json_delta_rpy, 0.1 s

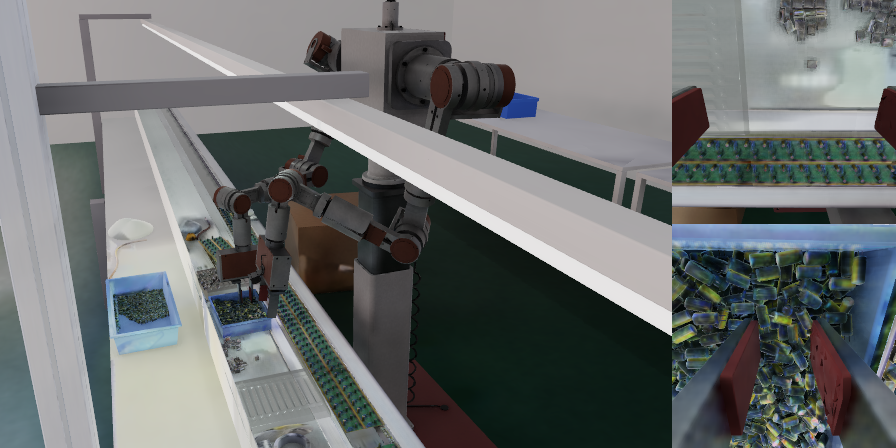R 401 -114 42, 0 1 -100, -100 -2 0, 25. L 415 198 174, 15 -1 -99, -3 -100 1, 84. Base. Camera 760 1535 886, -35 -87 -34, -93 37 0

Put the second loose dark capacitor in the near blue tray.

{"right": {"grip": 0.27}}
